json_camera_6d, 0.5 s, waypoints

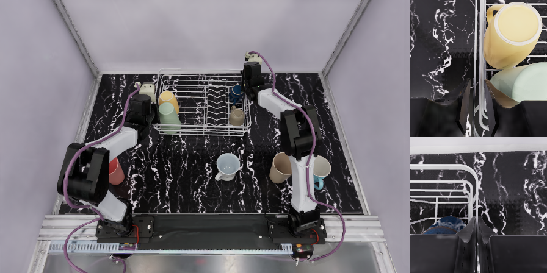R 187 -233 1120, 4 -48 88, 100 2 -3, 2. L -212 -100 1032, 2 -49 87, 100 1 -2, 21. Camera 952, -1 -50 -86
{"right": {"position": [0.187, -0.233, 1.120], "rotation": [-0.001, -0.878, -0.479, 0.999, 0.016, -0.031], "gripper": 0.002}, "left": {"position": [-0.212, -0.100, 1.032], "rotation": [0.001, -0.872, -0.489, 1.000, 0.011, -0.017], "gripper": 0.021}}

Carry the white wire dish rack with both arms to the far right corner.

{"right": {"position": [0.187, -0.234, 1.120], "rotation": [0.000, -0.877, -0.481, 0.999, 0.016, -0.029], "gripper": 0.000}, "left": {"position": [-0.213, -0.104, 1.036], "rotation": [0.021, -0.871, -0.492, 0.999, 0.035, -0.019], "gripper": 0.021}}
